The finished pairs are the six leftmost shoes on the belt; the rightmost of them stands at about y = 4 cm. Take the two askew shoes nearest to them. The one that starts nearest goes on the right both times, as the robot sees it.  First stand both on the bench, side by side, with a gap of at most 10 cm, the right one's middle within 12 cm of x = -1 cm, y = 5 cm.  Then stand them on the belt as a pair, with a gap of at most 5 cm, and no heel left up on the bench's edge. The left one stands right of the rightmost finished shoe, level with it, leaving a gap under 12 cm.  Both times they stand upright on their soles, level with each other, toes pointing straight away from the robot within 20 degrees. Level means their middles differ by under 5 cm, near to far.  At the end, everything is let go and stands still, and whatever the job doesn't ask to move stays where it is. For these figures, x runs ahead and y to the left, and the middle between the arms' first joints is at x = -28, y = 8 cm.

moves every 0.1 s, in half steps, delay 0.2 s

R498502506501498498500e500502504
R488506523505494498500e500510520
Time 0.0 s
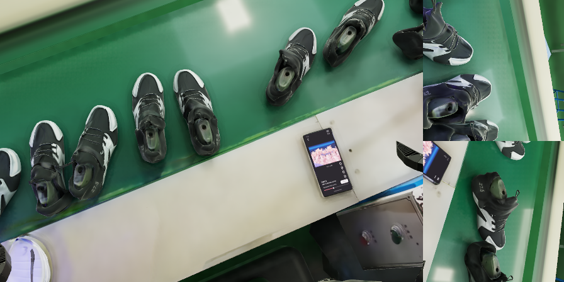C575 R600698310443558559573503568095e610676195 L387695254499555583600501501095e445677145

R473512547509488495500e501520542
R458518571513482490500e500528565
R439520589518474484500e500532585
R423522602520466478500e499530602
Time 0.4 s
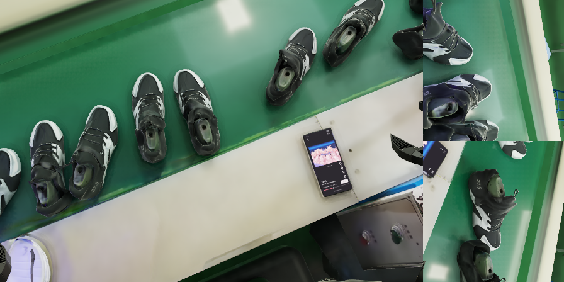C575 R598699317442557558569497572095e611679201 L387695254499555583600501501095e445677145

R407524608521460472500e496526618
R398524610521456466500e494518628
R392524608523450458500e494504635
R398526604523446447500e492490638
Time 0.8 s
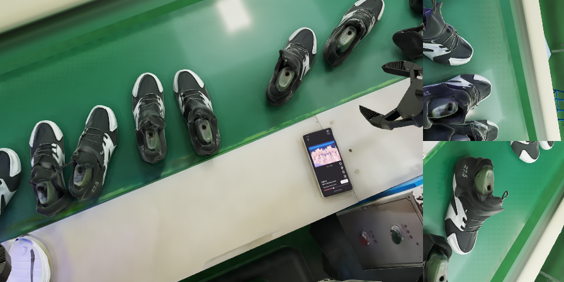C575 R583704338440561552546473584095e610684222 L387695254499555583600501501095e445677145

R415528596523446438500e493478637
R440530587521446431500e494464630
R471530581519450426500e496452620
R509528576516454424500e497444608
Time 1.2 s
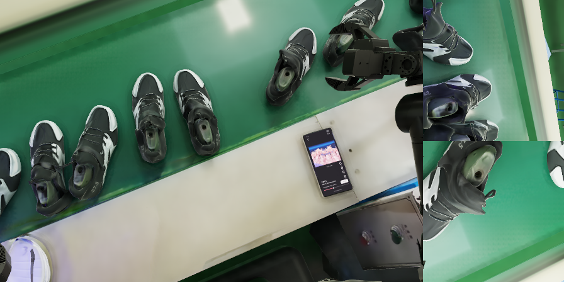C575 R566709356449574543503451587095e609683246 L387695254499555583600501501095e445677145

R543522571512460422500e500438596
R574512565507468424500e502436581
R593500556502474429500e504438567
R602492546501482437500e505444553
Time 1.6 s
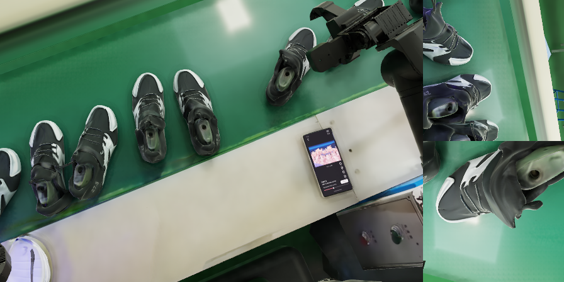C575 R567715372481589541447456572095e609672268 L387695254499555583600501501095e445677145

R596486535501488448500e506454537
R577488523497492462500e504466526
R547490512497496477500e502478516
R520496504500498491500e502492505
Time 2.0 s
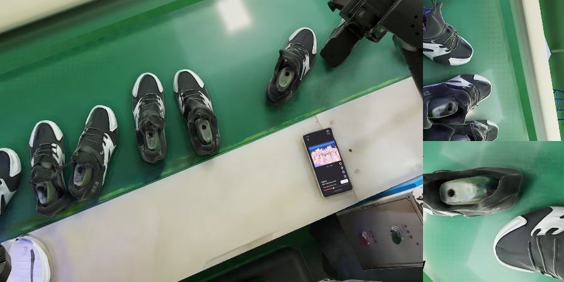C575 R589714382520589542422488562095e610660280 L387695254499555583600501501095e445677145

R504500500
hold
hold
hold
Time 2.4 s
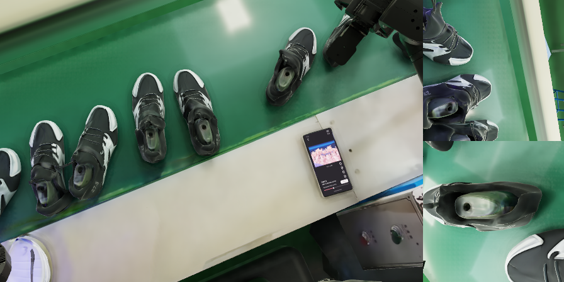C575 R593713383525587542421494561095e610658282 L387695254499555583600501501095e445677145

R505510504
R508522508
R506528507
R504528506
R506528507
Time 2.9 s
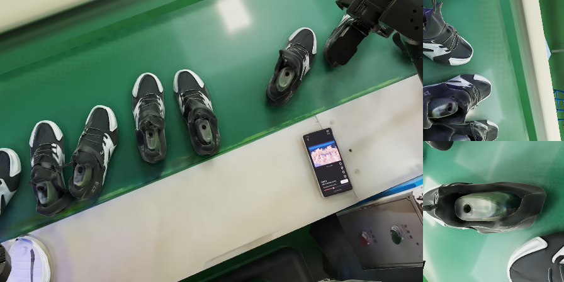C575 R594715385525587542421493561095e610658282 L387695254499555583600501501095e445677145

R506528507
R504528506
R504528506500502500500
R504530506
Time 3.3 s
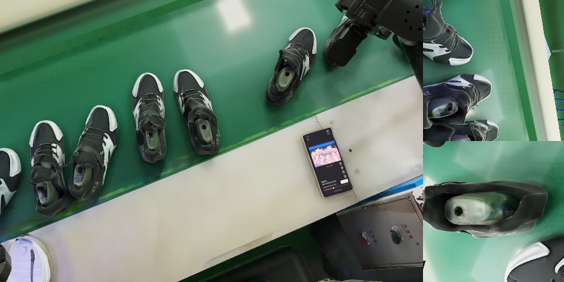C575 R596720386525587542421493561095e608658283 L387695254499555583600501501095e445677145

R504530506
R506528507
R506526507
R505526509
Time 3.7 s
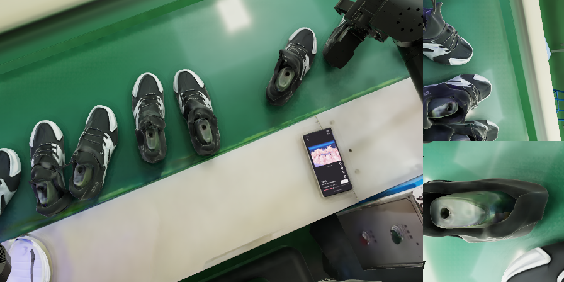C575 R597726388525587542421493561095e606658284 L387695254499555583600501501095e445677145

R505528509
R503516503498502499460
R500506500498502499460
R497500501500500500460
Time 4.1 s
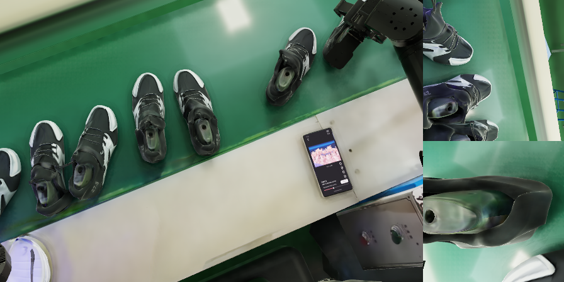C575 R598731389526587542421493562092e603657286 L387695254499555583600501501095e445677145

R498502499500500500460
R501504498500500500460
R501504498500500500460
R501504498498500499460
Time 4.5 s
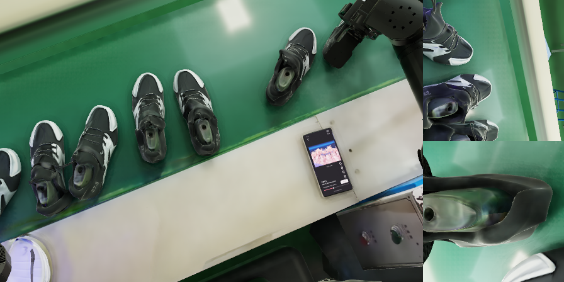C575 R598731390525587542422493562062e603657286 L387695254499555583600501501095e445677145

R498476495
R495450491500498500490
R479416484504492502490
R464398471504490502490
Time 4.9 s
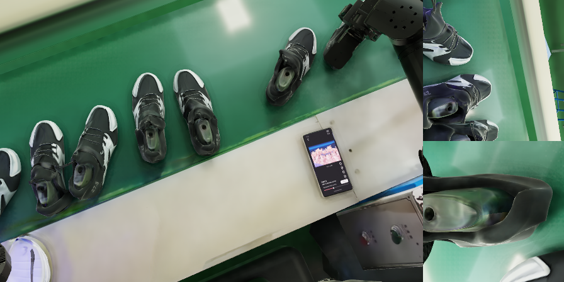C575 R598730388526588540422495562062e603657286 L387695254499555583600501501095e445677145

R470434483504492502490
R489474500
R501494503
R500492504
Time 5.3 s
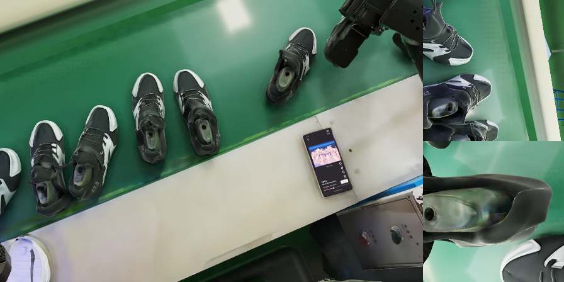C575 R593716384524588542419494558062e610658282 L387695254499555583600501501095e445677145

R500490504
R500490504
R500492504
R498496504
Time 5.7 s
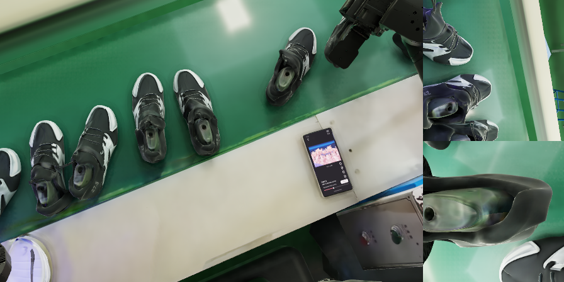C575 R593716383524587542419494558062e611658281 L387695254499555583600501501095e445677145

hold
hold
hold
hold
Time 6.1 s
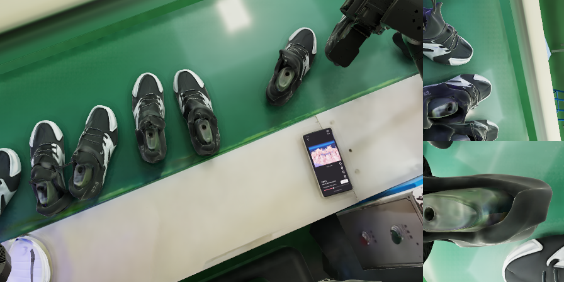C575 R593715384524587543419494558062e611657281 L387695254499555583600501501095e445677145

R481462479500494500490
R464422458500490500490
R456402455502486501490
R457404453502486501490
R463418460503488499490
R469430467503490499490
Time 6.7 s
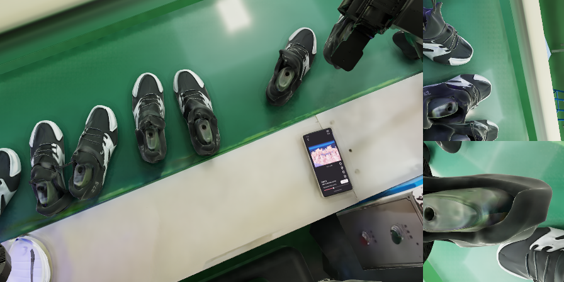C575 R586700376520588543415494552062e615657279 L387695254499555583600501501095e445677145

R484464482e518482499
R497488497e515484500
hold
hold
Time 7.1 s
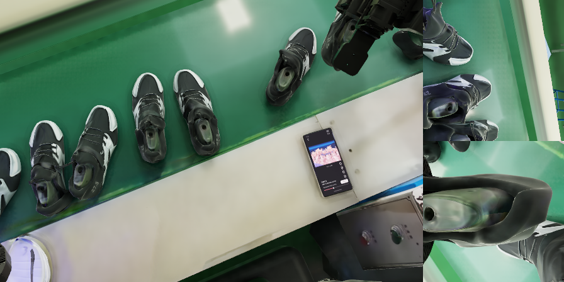C575 R581689370518587545412493548062e618655278 L387695254499555583600501501095e445677145

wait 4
R492502499e498500499
R470500498502496501490e494502504
R439496495503492503490e485504509
R406494490505488504490e476504516
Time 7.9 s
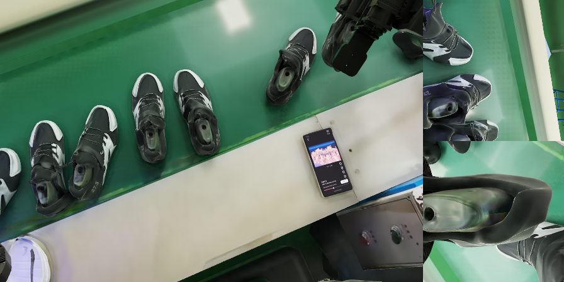C575 R580689370518587545412494547062e618654279 L387695254499555583600501501095e445677145

R380492480505484504490e470504520
R358488471506480507490e462502523
R339484458506476507490e456500527
R326482439508472508490e450498529
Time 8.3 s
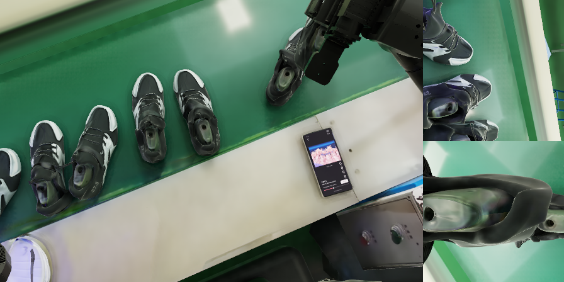C575 R561688367512586549409490539062e613655282 L387695254499555583600501501095e445677145

R318480421508470508490e448494530
R320480402506468507490e443490532
R328480384506466507490e441486531
R342486368506466507490e441480531
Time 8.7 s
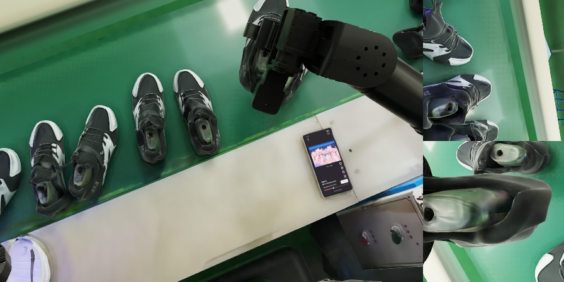C575 R530685356499585553404484524062e605655287 L387695254499555583600501501095e445677145

R361492354505464504490e442476529
R384498345504464502490e440472528
R409506343503466499490e441470525
R436516346502466494490e445468522
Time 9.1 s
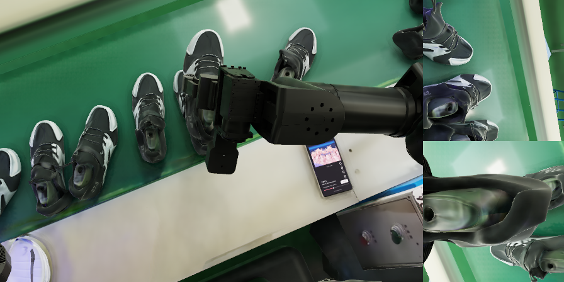C575 R495683326481583553402479498062e592650294 L387695254499555583600501501095e445677145

R463522355501468492490e448464519
R486526367501472492490e453464517
R504530382500476491490e459464515
R518532399500478489490e462466512
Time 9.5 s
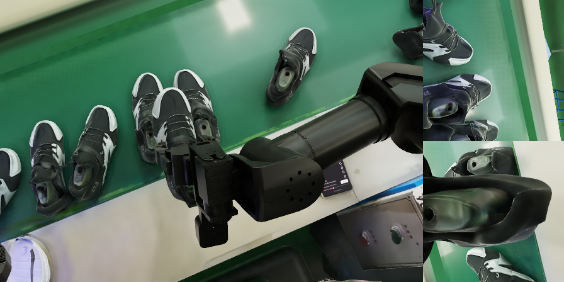C575 R484687295473584548404482477062e581644298 L387695254499555583600501501095e445677145

R527530418501480487490e467468510
R532528436501484487490e473472506
R529522454500490491490e479478504
R522516468501492494490e485484504
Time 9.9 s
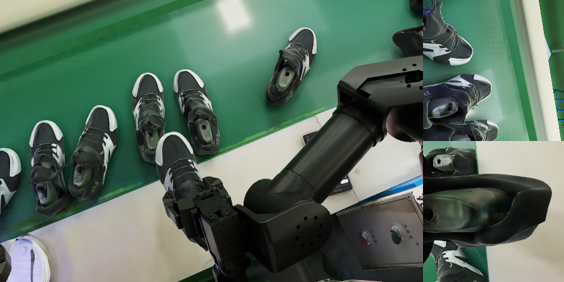C575 R488692277473586543407489465062e575638300 L387695254499555583600501501095e445677145

R512508481502494496490e488490502
R503502493e493496501
hold
R496498498
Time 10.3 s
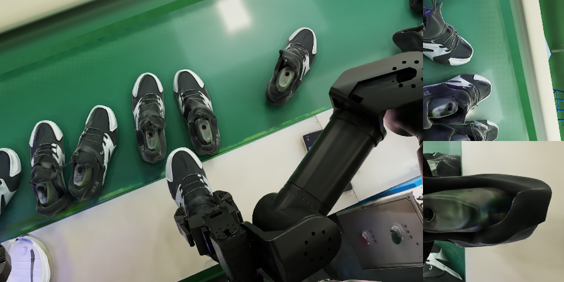C575 R493696270476587542409494460062e572634301 L387695254499555583600501501095e445677145

R496498498
R496500498
hold
hold
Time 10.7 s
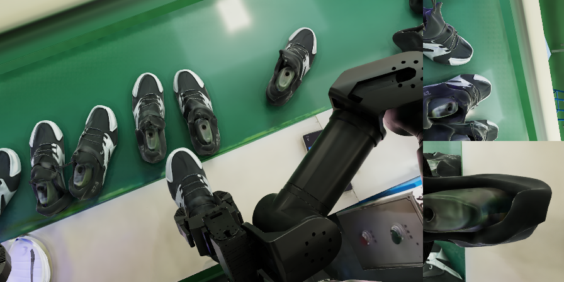C575 R493696270475587542409494460062e572634301 L387695254499555583600501501095e445677145

hold
R500510500
R501522498
R502528496e487490501
R501528498e481482503
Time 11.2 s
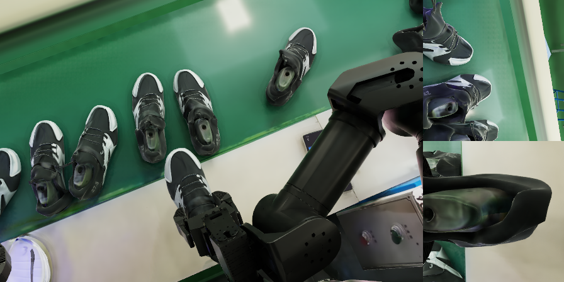C575 R493696270475587542409493459062e572634301 L387695254499555583600501501095e445677145

R504526502
R504528500
R501528498
R501528498e485494500
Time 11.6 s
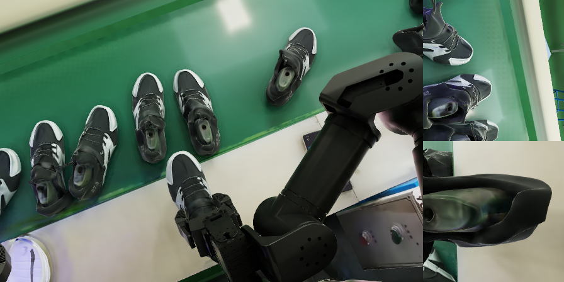C575 R493703269475587542409493459062e569633301 L387695254499555583600501501095e445677145

R503528499e482490501
R504526502
R504526500
R503526497
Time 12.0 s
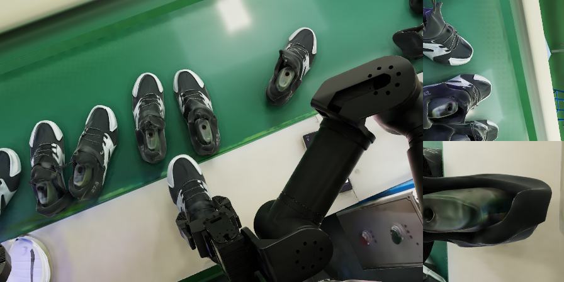C575 R493708269475587542409493459062e567634300 L387695254499555583600501501095e445677145

R502528496
R501528498
R503528499e490506498
R503528499e491506496
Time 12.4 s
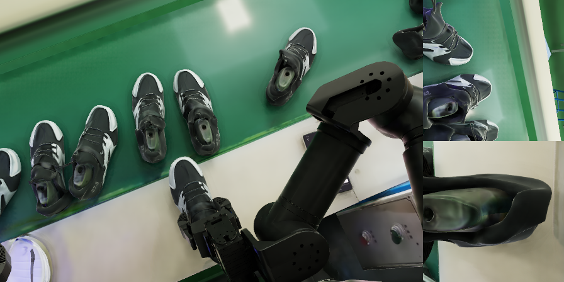C575 R493713268475587542409493459062e566636300 L387695254499555583600501501095e445677145

R503526499
R503526499
R501516498500500500534
R500506500500502500534
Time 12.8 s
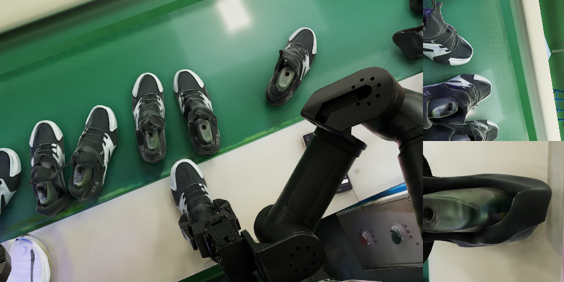C575 R493718268475587542409494459062e565638299 L387695254499555583600501501095e445677145

R500502500500500500530
R503504499499500497515
R504504500499500497505
hold
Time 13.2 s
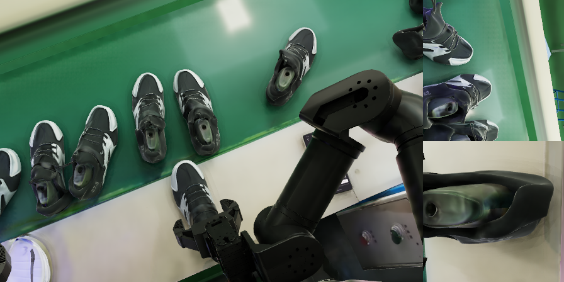C575 R493720268475587542409493459093e565639298 L387695254499555583600501501095e445677145

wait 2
R504484502
R503468503
R501444507
R504432511
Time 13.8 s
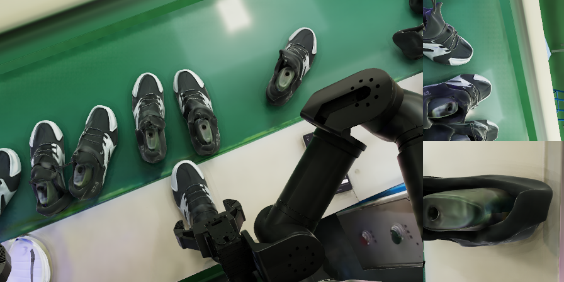C575 R494718268476587542409494460095e565638299 L387695254499555583600501501095e445677145

R507440518501504503500
R513456525501508503500
R511478516e508472506
R500490504e497480503
